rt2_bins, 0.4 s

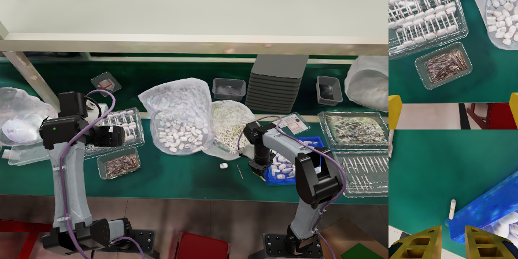R 278 -220 54, -14 -18 -97, 75 -66 1, 16. L 271 357 318, 47 0 -88, 1 -100 0, 93. Camera -115 44 965, 54 2 -84, 3 -100 -1

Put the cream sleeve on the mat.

0 128 128 128 129 128 128 213 128 128 128 128 128 128 0
